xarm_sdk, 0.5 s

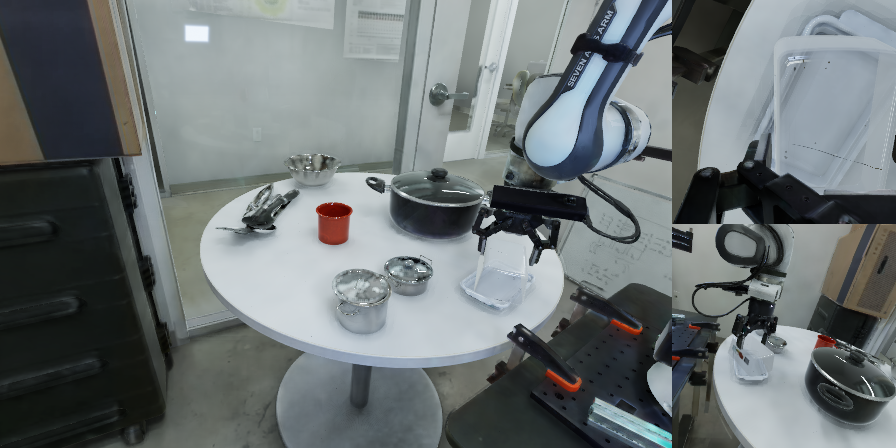R 336 -71 74, 0 0 -100, 83 55 0, 82. Camera 30 553 449, 73 -50 -46, -55 -83 3
arm.set_servo_cartesian([335.5, -70.7, 73.7, -179.8, -0.2, 123.4])
arm.set_gripper_position(850)

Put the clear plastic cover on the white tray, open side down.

arm.set_servo_cartesian([333.2, -76.4, 140.1, -179.9, 2.8, 123.2])
